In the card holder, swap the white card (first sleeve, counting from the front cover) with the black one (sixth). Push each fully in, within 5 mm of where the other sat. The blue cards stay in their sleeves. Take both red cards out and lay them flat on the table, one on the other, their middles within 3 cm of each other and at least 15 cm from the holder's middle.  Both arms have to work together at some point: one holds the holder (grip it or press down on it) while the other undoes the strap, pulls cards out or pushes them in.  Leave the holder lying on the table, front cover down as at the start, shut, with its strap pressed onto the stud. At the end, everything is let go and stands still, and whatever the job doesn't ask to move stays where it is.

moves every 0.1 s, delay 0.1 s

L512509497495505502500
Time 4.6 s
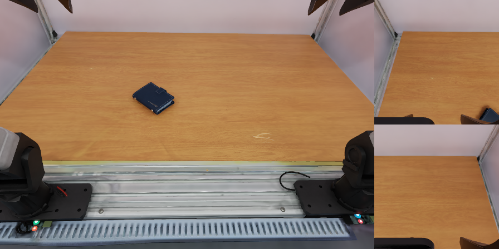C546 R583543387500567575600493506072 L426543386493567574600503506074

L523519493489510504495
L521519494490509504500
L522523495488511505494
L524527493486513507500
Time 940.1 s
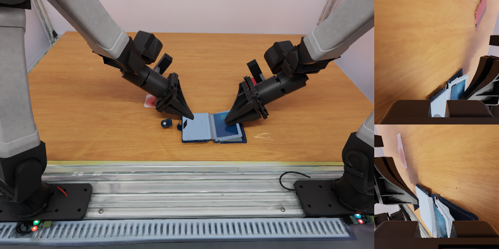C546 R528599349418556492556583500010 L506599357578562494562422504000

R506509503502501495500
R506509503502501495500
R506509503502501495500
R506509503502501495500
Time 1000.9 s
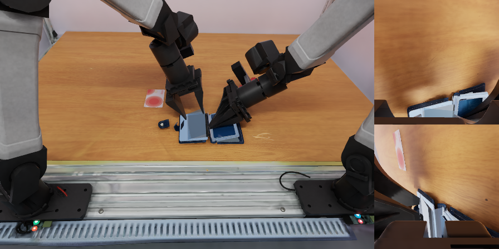C546 R517602348421561496561579503001 L508600360538592496592462501047

R492489508503500503500
R493490508503499503500 L502498500
R494490507502499503500 L502498500
R495491506502499503496 L502498499
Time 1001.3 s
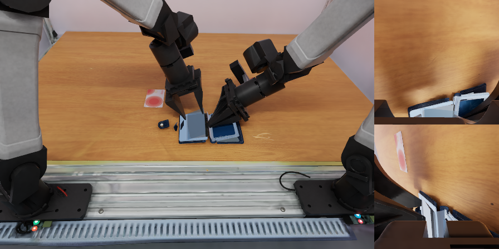C546 R516602349421561497561579503002 L508600360538593496593462501047

R496492505502499503500 L502498499
R496492504501499503500 L503498499
R496492504501499503500 L503498499
R497493503 L503498499
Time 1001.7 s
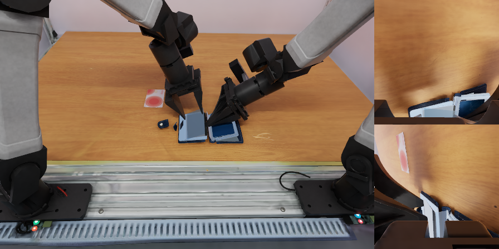C546 R516601349420561497560580504000 L507600360537593497593463501047

R498495502 L503498498
R498496502 L503498498
R498496502 L503498498
R499496502 L503498498
R499496502 L503498498
R499496502 L503498498
R499497502 L503498498
R499497502 L503498498
R499497502 L503498498
R499497502 L503498498
R499497502 L503498498
R498497503 L503498499
R496498503 L503498499
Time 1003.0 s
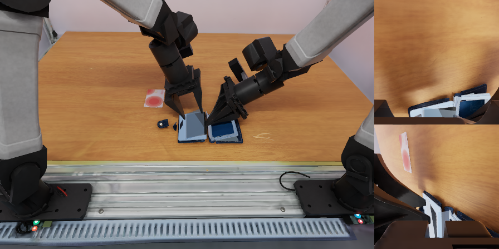C546 R516601349420560497560580504000 L507600360537593497593463501047

R495498503 L503498499
R494498503 L503498499
R494498502 L503498499
R494498503 L503498499
R494499503501501501514 L503498498
R493499503501501501506 L503498499
R493499502501501500505 L503498499
R495502502501501499494 L503498499
R494500502501500500507 L505498498
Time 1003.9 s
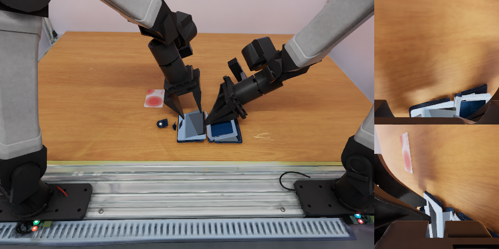C546 R515601350419559497559581504002 L507600360537593497593463500047

R495501502 L505498498
R494501502 L505498498
R494501502 L505498498
R494501502 L505498498
R494501502 L505498498
R494501502 L505498498
R494501502 L505498498
R494501502 L505498498
R494501502 L505498498
R494501502 L505498498
R494501502 L505498498
R494501502 L505498498
R494501502 L505498498
R494501502 L505498498
R494501502 L505498498
R494501502 L505498498
R494501502 L505498498
R494501502 L505498498
R494501502502500501500 L505498498499499497500
R494500502502500503500 L505498498499499496500
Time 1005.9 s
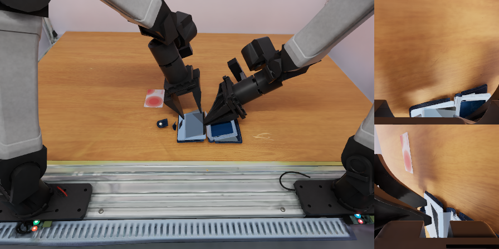C546 R515601350419559496559581503004 L506600360537593497593463500047

R494499502502500504500 L505498498499499495500
R495499501501501504500 L506497497498499494500
R496499499501501505500 L507497496498500493500
R497500498500501505500 L508497495498500493500
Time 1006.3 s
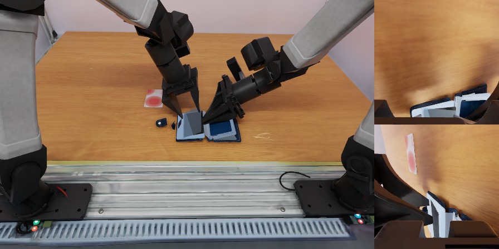C546 R513600350417555497555583505005 L505600361539592498592461501047

R499502497499501504500 L509497494497501492500
R501506496499502502500 L509497494497501492500
R501507497499502501500 L509497494497501492500
R501508497498502501500 L509497494497501492500
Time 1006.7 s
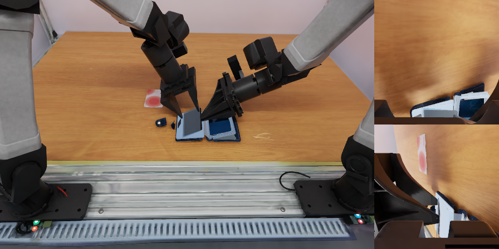C546 R512598351413548497548587507005 L505600361543590498590457501047

R502508497498502501500 L509498494498501494500
R502508496499503501500 L510498494498501495500
R502507496499503501500 L510498494498501497500
R501507496498503501500 L510498494498501497500
